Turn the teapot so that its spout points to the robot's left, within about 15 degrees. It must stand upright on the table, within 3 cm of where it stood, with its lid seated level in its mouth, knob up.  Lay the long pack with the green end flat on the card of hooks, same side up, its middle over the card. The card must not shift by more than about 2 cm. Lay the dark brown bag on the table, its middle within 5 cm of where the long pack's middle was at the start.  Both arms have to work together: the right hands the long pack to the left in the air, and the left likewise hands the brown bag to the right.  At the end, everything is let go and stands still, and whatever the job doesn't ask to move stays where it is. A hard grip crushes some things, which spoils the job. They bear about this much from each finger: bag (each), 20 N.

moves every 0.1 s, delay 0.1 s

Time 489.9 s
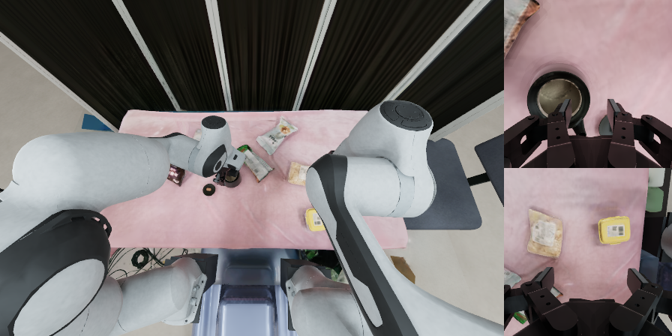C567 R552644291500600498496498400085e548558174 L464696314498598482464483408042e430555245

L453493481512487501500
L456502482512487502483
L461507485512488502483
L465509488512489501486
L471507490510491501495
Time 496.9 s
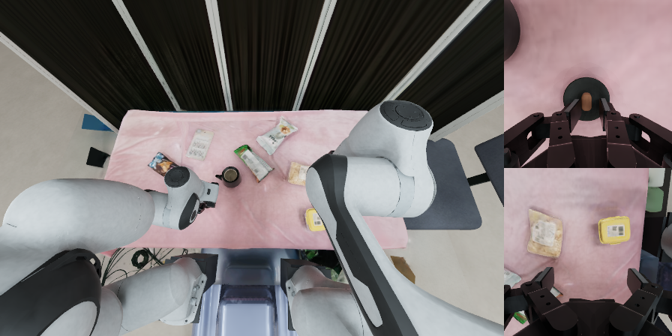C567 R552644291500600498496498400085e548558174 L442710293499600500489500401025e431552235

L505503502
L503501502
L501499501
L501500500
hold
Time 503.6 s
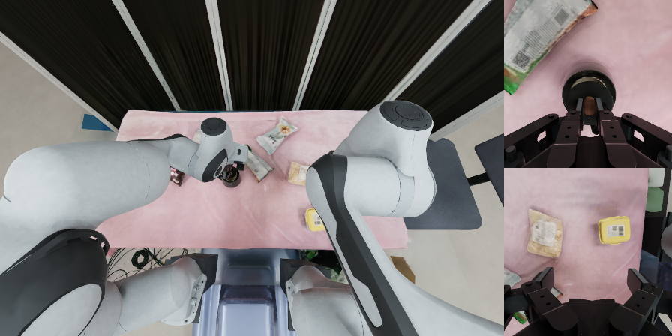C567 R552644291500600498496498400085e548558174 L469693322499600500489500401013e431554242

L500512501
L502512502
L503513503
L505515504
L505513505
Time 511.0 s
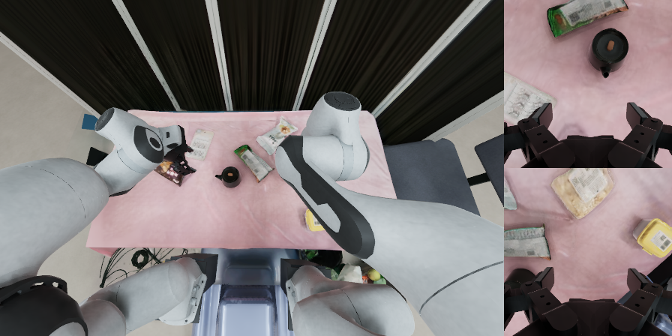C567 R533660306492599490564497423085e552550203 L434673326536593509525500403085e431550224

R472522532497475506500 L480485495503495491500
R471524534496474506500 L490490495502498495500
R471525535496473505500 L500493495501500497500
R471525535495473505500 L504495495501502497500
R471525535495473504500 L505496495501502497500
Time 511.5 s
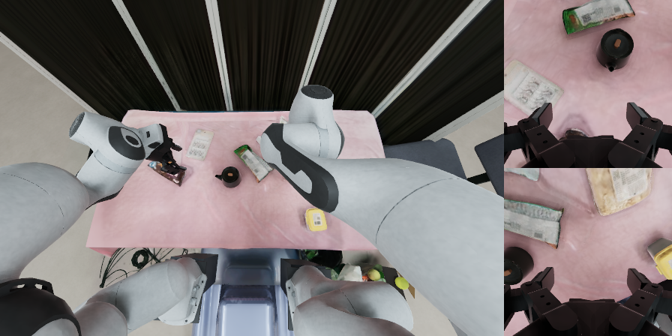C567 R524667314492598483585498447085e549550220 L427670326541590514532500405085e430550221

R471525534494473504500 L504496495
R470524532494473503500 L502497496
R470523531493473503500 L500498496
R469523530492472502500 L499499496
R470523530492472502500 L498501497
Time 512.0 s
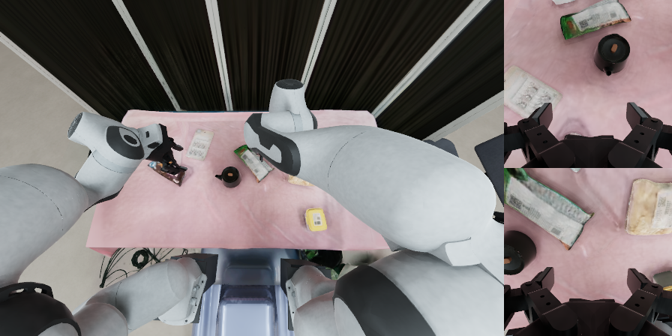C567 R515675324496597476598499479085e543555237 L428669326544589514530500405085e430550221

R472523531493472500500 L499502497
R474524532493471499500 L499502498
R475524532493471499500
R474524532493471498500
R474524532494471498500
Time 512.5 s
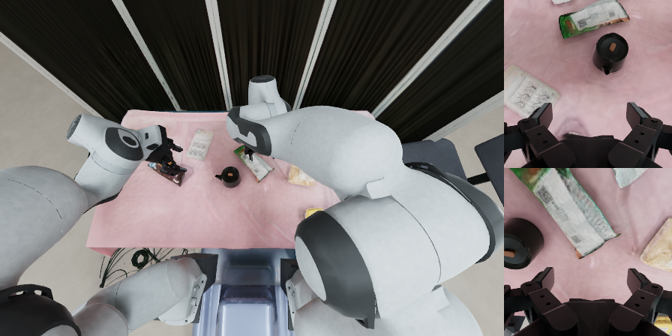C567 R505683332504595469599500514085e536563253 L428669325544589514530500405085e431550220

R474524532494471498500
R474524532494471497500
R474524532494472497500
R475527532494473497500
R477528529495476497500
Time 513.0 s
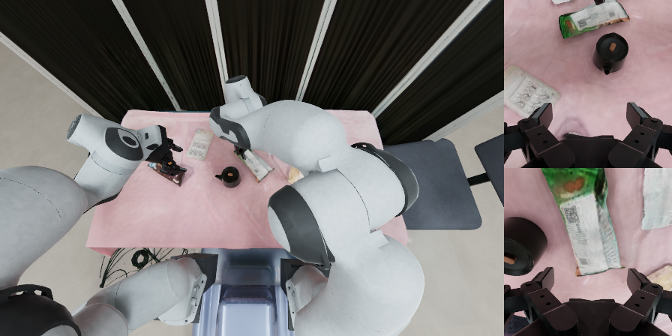C567 R496691341518593467588500547085e529575265 L428669325544589514530500405085e431550220

R481527526495479497500
R487525520497486497500
R493522515498491498500
R497519511498495498500
R499515509499496499500
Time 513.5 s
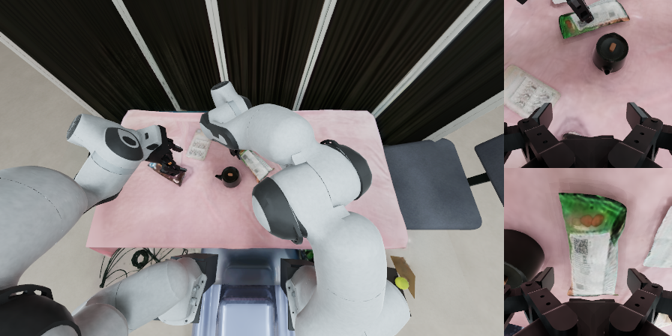C567 R490700346526591468577500563085e523586272 L428669325544589514530500405085e431550220

R499512507499497499500
R499510507
R498510506
R498511506
R498510506
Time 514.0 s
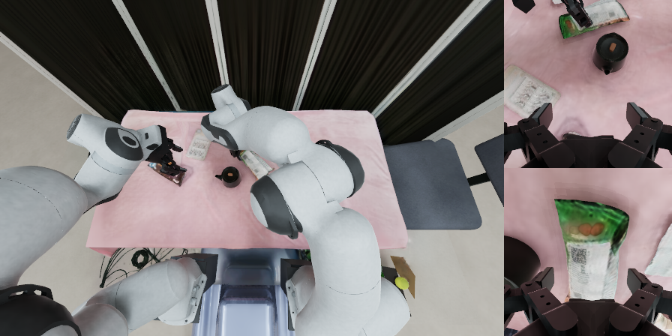C567 R491704347527590467577501564085e522589274 L428669325544589514530500405085e431550220

R498508507
R498506507
R498504507
R498503507
R498503506
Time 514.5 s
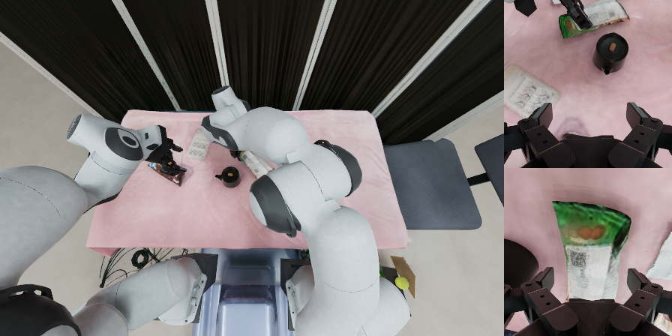C567 R491706347527590467577501564085e522590275 L428669325544589514530500405085e431550220

R498503505
R498503503
R499502502
hold
hold
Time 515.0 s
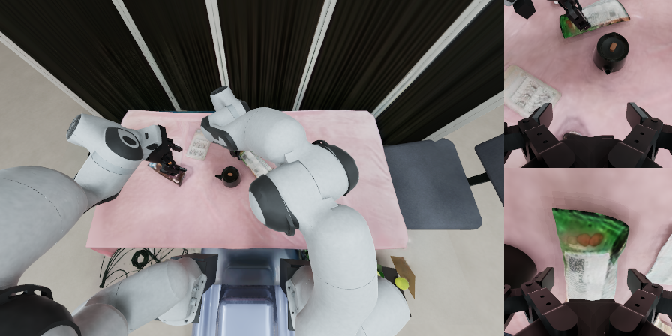C567 R490707348528590468575500566085e521591276 L428669325544589514530500405085e431550220

hold
hold
R501499499
R501499499
R501499499
hold
hold
R500499498
R500499498
hold
hold
R501499499
R501499499
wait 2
R502504500
R502509502
R502514501
R502517501
R501518501
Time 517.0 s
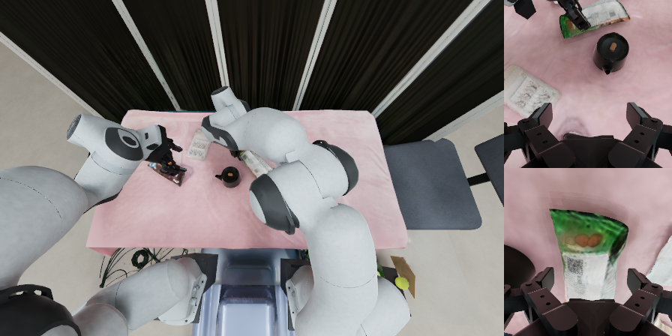C567 R491708348528590467576500566085e521592276 L428669325544589514530500405085e431550220

R499518502
R498517504
R498515505
R498515505
R498514505503499501500
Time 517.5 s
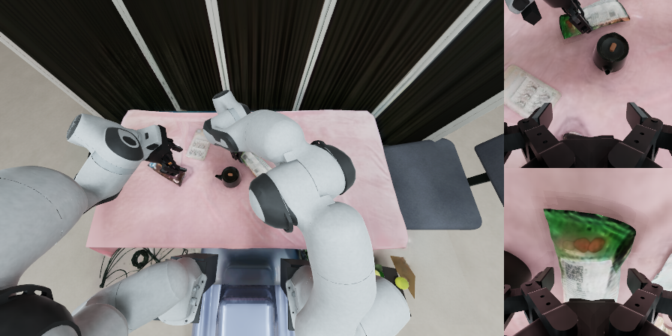C567 R491712347529589466575501566085e521594277 L428669325544589514530500405085e431550220

R498512505503499501500
R497510505
R497509504
R497508504
R498507503
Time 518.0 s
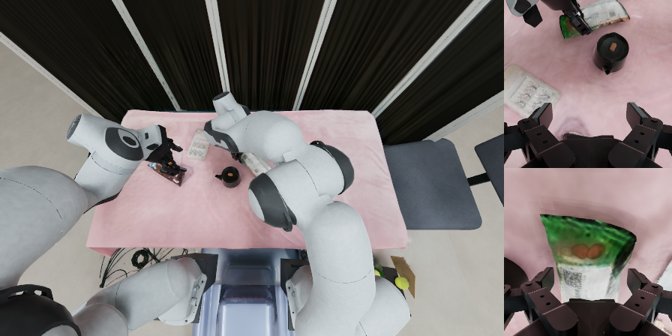C567 R491714348529590467575500566085e521595277 L428669325544589514530500405085e431550220

R499505501
R499502500
R500500500
hold
hold
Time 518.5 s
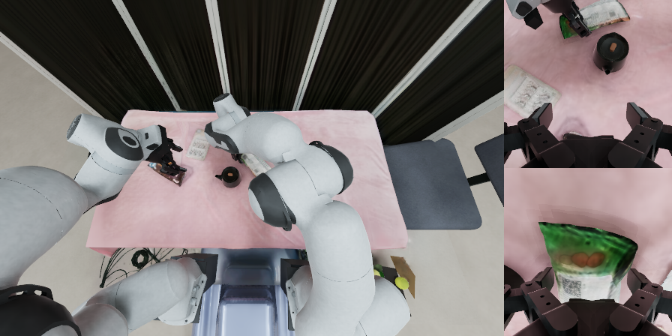C567 R491715348528590468575500566085e521595278 L428669325544589514530500405085e431550220

R500499500500501500488
R500499500500501500488
R500499500500501500492
hold
hold
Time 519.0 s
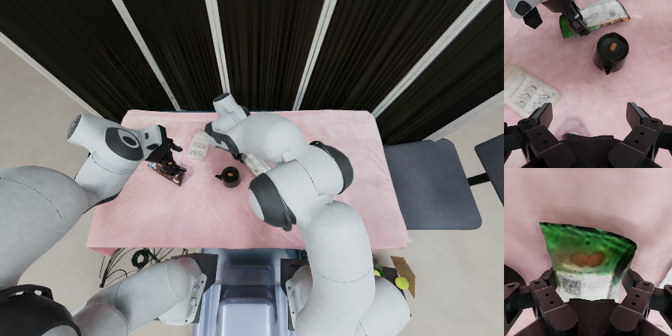C567 R491715348528591468575500566073e521595277 L428669325544589514530500405085e431550220

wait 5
R500491499
R500482499500503500500
R500467499500505500500
R500453499499507500500
R500448498498507500500
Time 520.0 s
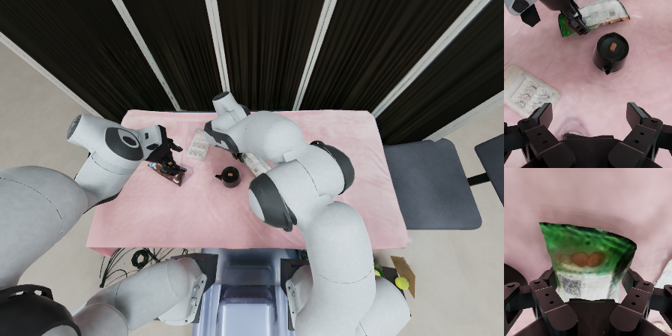C567 R491712349528591469577499564073e521594277 L428669325544589514530500405085e431550220

R499444498497513500500
R498445498497519500500
R497458499496524500500
R497471500496526500500
R497483501495526500500
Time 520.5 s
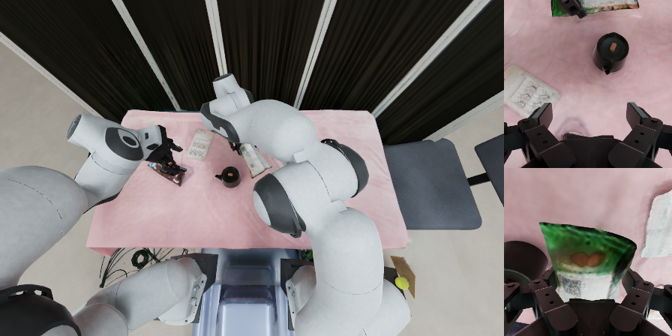C567 R490696349522590463588498548073e524588275 L428669325544589514530500405085e431550220

R497489501494526500500
R496492502494526500500
R494493504494527500500
R494493505494527501500 L513501506499495502500
R493492505494526501500 L525502511498491503500
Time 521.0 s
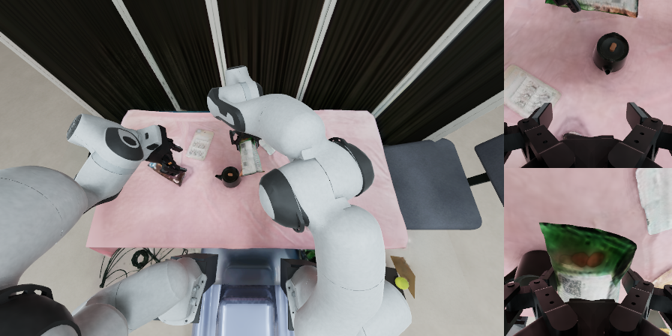C567 R490692349508588454599499515073e527589276 L428669325543589514531500405085e431550220

R494492505495524501500 L538504515498488504500
R494491504495521501500 L546505516498487505500
R494491503495519502500 L546505516498486505500
R494491503495518502500 L545506515498485504500
R494492503496518502500 L543506515497484504500
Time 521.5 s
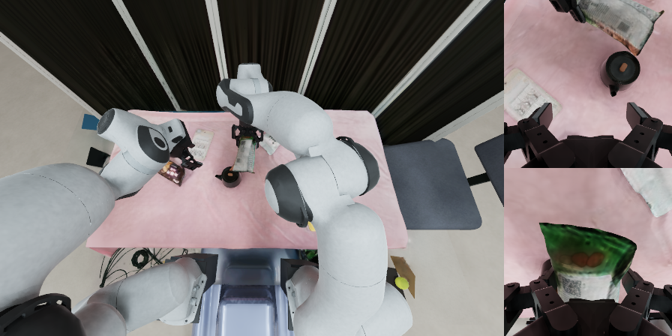C567 R489691350494586450599499486073e530590278 L442670331535592518545500411085e433550221

R495492503496517502500 L541506517497484504500
R495493502497512502500 L528505513498489503500
R495493501497512502500 L528504516497489503500
R495493501497514503500 L530505517497488503500
R495493501497516503500 L536506520496486504500
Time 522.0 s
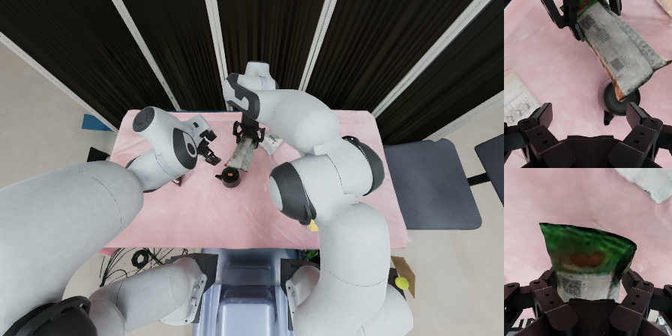C567 R488690351484584449595498468073e532590278 L457672335527594521560500420085e435551225

R497494501499512503500 L528505516497490503500
R497493501499512503500 L529505517497490502500
R497491500499512502500 L526505518497489502500
R496490499499512502500 L526505518497489502500
R497489499500511502500 L525505517497490502500
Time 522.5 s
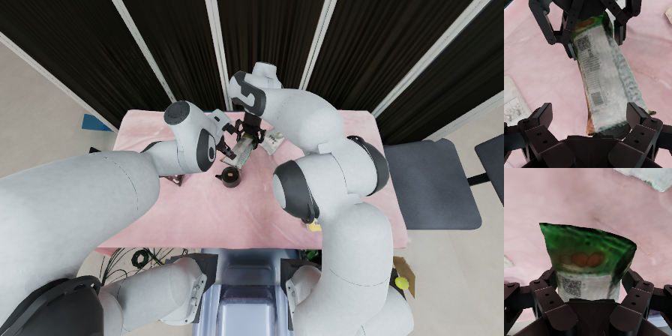C567 R487691352475583450588498453073e534590279 L470673340520596521571501430085e434551231

R497490498500508503500 L517504514498493501500
R498490498500507503500 L513504512498494500500
R498491498500506502500 L510504511498495500500
R498491498500505502500 L509503510498495501500
R497492498501504502500 L508502509498496501500
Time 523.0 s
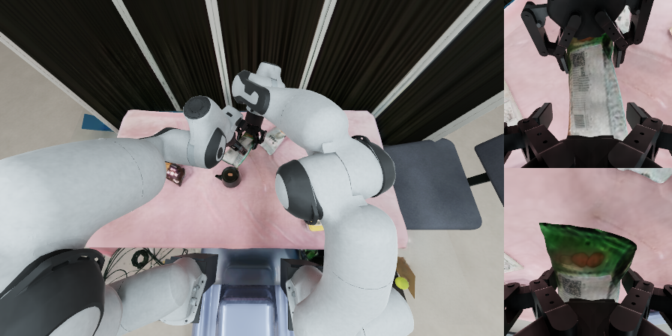C567 R487690352470582451584498445073e535588278 L477674343517596521577500437085e433553238

R497492498501504502500 L508502507498497501500
R498491498501503502500 L508502506498497501500
R498491499500503502500 L508502505498497501500
R499492499500503502500 L507502504498498501500
R499494500 L503501503
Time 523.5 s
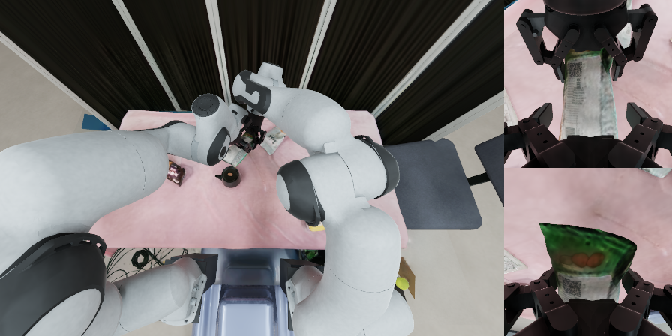C567 R487689352468582453582499442073e535586277 L481674345516597521580500440085e432554242

R500498499 L499501503
L496501502
L496500502
R499502501 L495500502
L495500502
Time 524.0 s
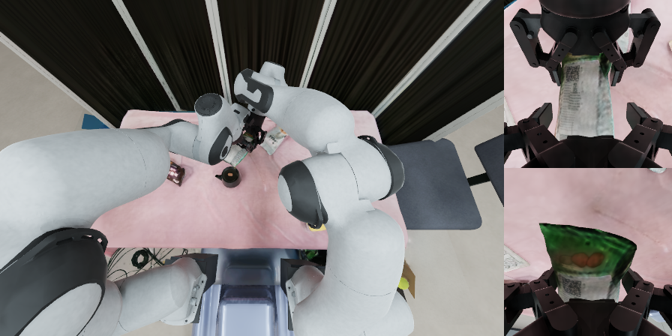C567 R487688352466582453581499441073e535585276 L483675345516597521581499441085e431554243

R499500502 L495500501
L496501500
L497500500
hold
hold
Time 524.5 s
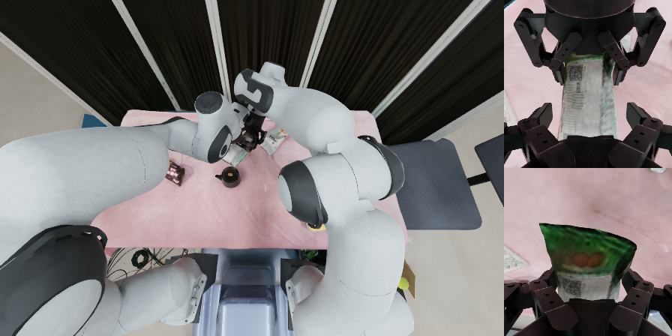C567 R487688352466582453580499441073e535585276 L482675346515597520581500441085e431554244

hold
hold
hold
hold
hold
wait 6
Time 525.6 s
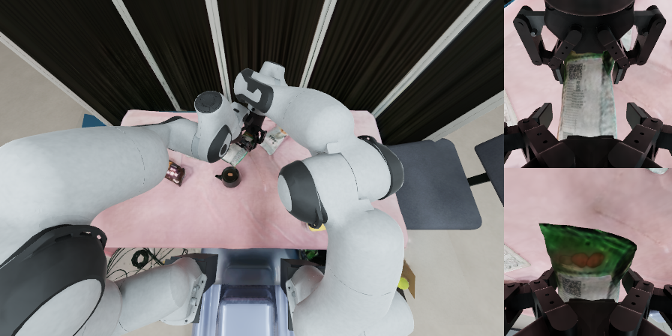C567 R487688352466582453580500441073e535585276 L481675346515597519581500441085e431554244

hold
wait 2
L499507500
L498514502500501501500
L497518501
L498520500
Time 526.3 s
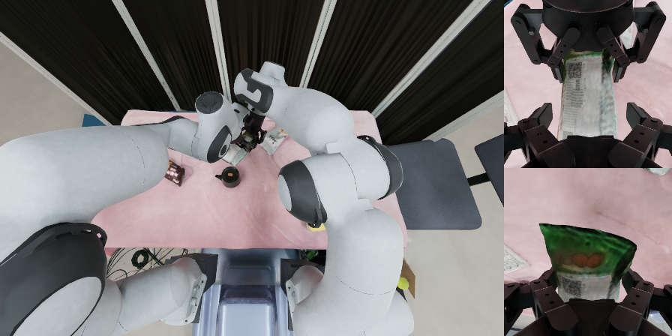C567 R487688353466582453580500441073e535586276 L481676346513597519580501440085e431554244

L499518501
L500515501
L501514501
L501513500502499499500
L501513499503499499500
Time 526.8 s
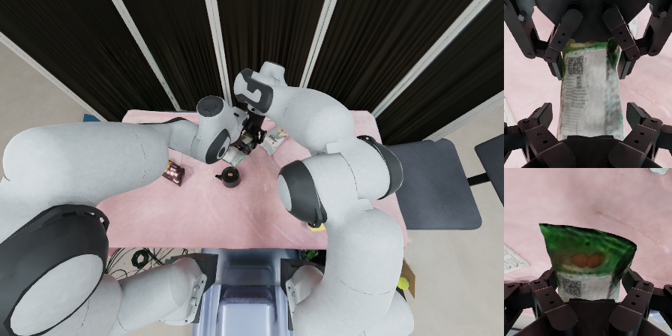C567 R486688352466582453581500441073e535586276 L480681346513598517580500439085e429556249

L501513498503499499500
L501511498502499499500
L501511497
L500511497
L500511497503499499500
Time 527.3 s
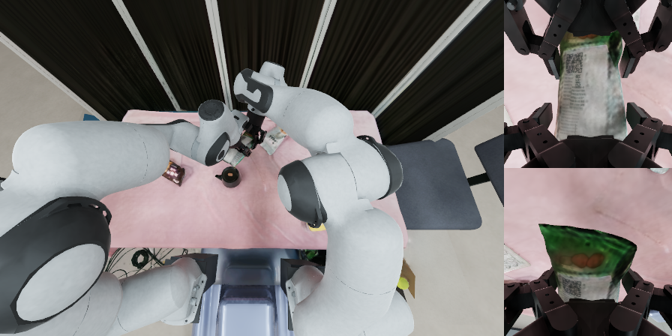C567 R486688352466581453581500441073e535586276 L480684345513598517580500439085e429557251

L500509498503499498500
L500507498502499498500
L500505499
L501503500
L501503500
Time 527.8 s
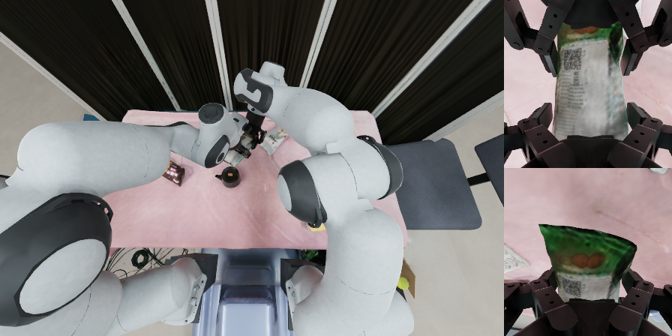C567 R486688352466581453581500441073e535586276 L479686344513598517580500440085e428557251

L501503500
L501503500
L501502499
hold
hold
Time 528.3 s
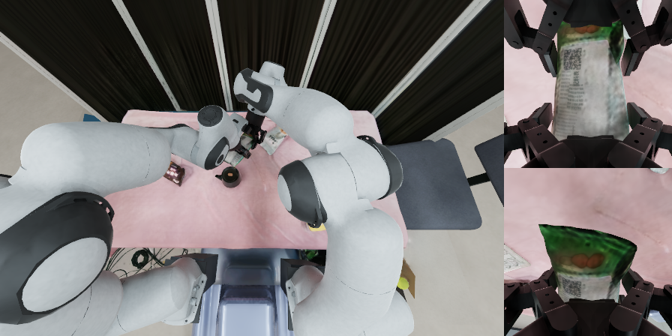C567 R486688352466581453581500441073e535586276 L479687344514597519580500440085e428557252

hold
hold
hold
hold
hold
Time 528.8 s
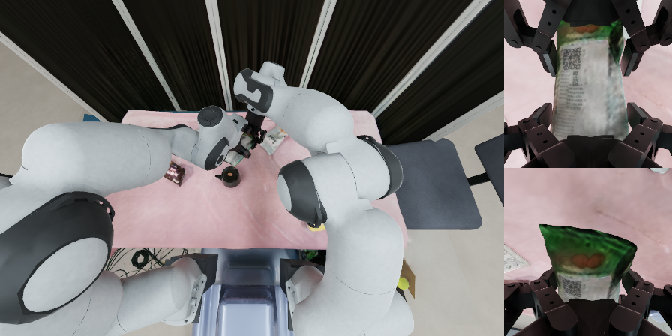C567 R486688352466581453581500441073e535586276 L480687344514597519580500440085e429557252

L500499500500500501492
L500499500500500501492
L500499500500500501495
hold
hold
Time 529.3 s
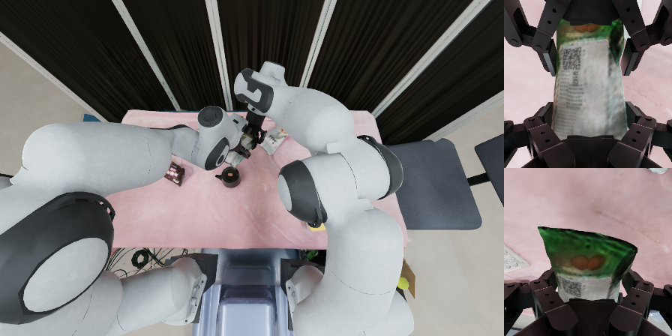C567 R487688352466581453581500441073e535586276 L480687344514597519580500440077e429557252

hold
hold
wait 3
R500500500501500500512
R500500499501500500512
R500500499501500500509
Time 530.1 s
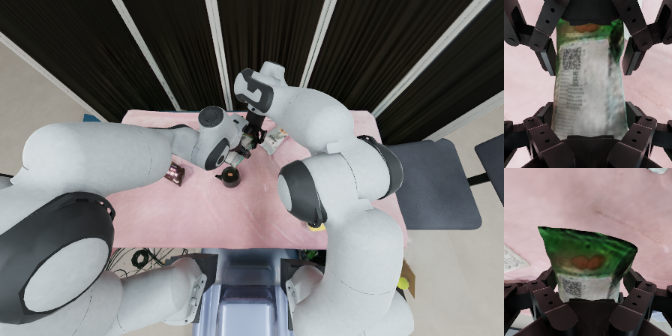C567 R487688352466581453581500441080e535586276 L480687344514597519580500440078e429557252

R500500500 L498499501
R500500500 L498499501
hold
hold
hold
hold
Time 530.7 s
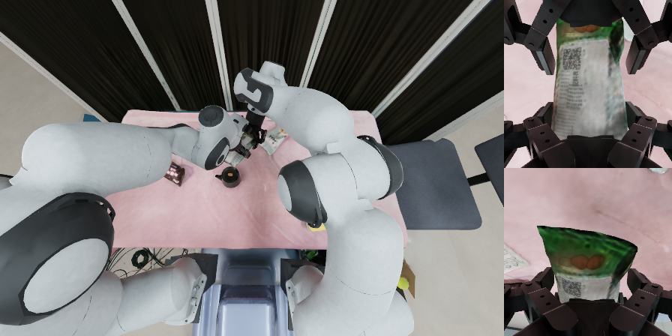C567 R486687352466581453581500441085e535585276 L480687344514597519580501440078e429557252

hold
R502488500
R503474500
R509464504501506499500
R515459506502512498500
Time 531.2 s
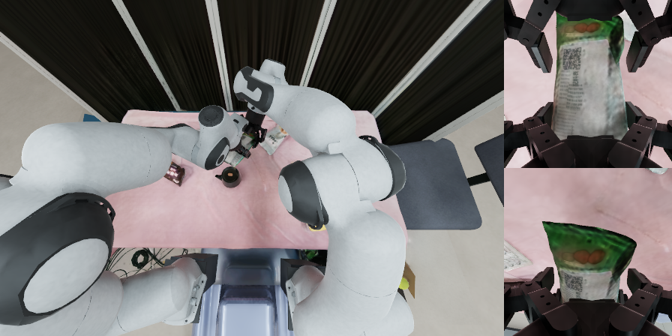C567 R486685353466582455580501440085e536584275 L480687344513597519580501440078e429557252

R521466507502519496500 L489501503501498499500
R524476508503524496500 L478503507502496499500
R522486507503525496500 L465505511503493498500
R519492505502523497500 L458506514504492497500
R515494503501521497500 L456507514504492497500
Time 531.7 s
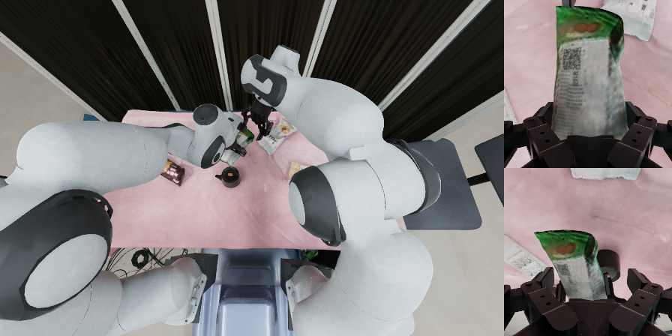C567 R493674358462587468565500424085e539575268 L473687347512597520583501444078e428557252

R513494504501520497500 L456508513505492496500
R512493505501520497500 L458509512505492496500
R512493506501519497500 L459511512505492496500
R509494504501515499500 L472510508504494496500
R507494504501513499500 L472511510504494496500
